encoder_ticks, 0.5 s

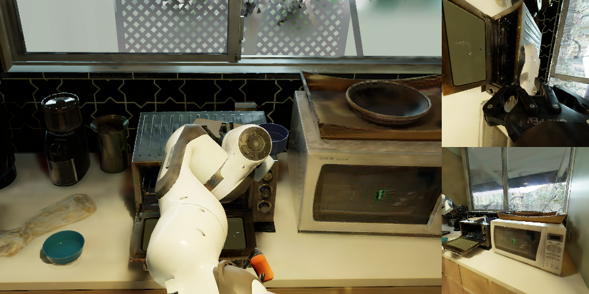R joints -19 -58 36 -157 70 151 42, 456 137 330, 78 24 -58, 56 14 82, 45. Camera -647 63 1041, 84 6 -53, 8 -100 1
1830,1385,2456,264,2847,3765,2531,45

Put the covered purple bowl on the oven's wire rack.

1669,1217,2697,316,2707,3719,3011,45
